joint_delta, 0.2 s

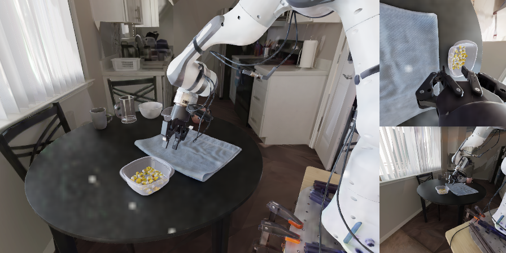R joints -20 28 14 -115 35 136 -26, 604 26 105, 5 49 -87, 11 86 49, 56. Camera 139 568 509, 51 -75 -41, -83 -56 0

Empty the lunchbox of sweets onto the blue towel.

R481498518483538511481501
